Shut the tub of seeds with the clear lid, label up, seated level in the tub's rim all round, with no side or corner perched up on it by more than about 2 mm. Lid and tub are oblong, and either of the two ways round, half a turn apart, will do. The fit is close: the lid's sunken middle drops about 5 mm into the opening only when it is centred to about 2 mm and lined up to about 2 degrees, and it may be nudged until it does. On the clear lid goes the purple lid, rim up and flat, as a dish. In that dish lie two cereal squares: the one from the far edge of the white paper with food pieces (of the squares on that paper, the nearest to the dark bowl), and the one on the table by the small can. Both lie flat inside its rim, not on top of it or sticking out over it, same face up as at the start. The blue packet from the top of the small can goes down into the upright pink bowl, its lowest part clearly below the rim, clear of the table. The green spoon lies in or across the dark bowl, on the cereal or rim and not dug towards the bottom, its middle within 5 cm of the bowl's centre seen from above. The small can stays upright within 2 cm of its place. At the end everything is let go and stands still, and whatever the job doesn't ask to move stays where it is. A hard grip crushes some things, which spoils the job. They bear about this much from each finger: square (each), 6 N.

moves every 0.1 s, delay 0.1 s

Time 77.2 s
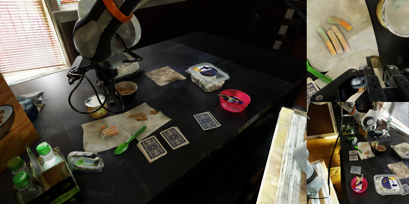C537 R460597385499600500489500599015e551476333

R553477520501484498500
R554489524501482498500
R540496519501485499500
R536498521501485500500
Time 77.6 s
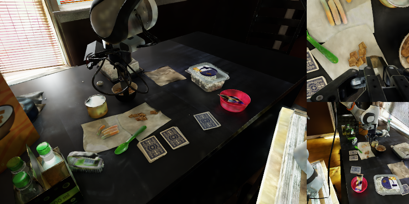C537 R473593390501600498478502598015e558469333

R534498523502484501500
R538498527502482501500
R531497524503485501500
R532496525502485501500
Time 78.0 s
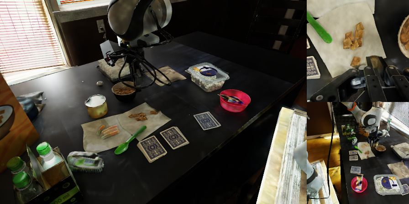C537 R483594396501600498466502594015e563465336

R533495526503484501500
R537495528503482501500
R530495524503485501500
R532495525502485501500
